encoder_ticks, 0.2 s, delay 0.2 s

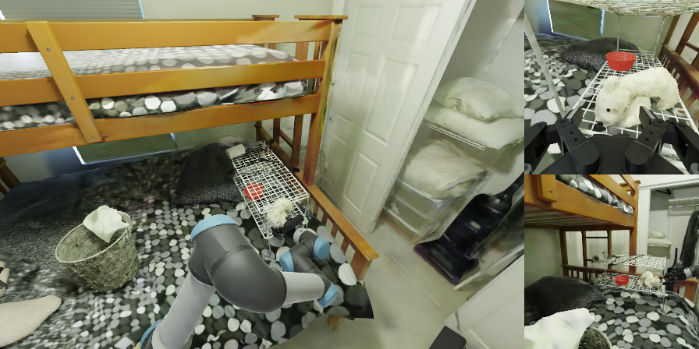R joints -207 -57 104 -141 -23 -93, 703 49 233, 44 81 -39, 90 -43 12, 82. Camera 29 -232 1075, 70 40 -60, 49 -87 0
-306,1399,3232,448,1788,986,82

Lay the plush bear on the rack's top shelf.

-283,1423,3224,381,1781,1045,42
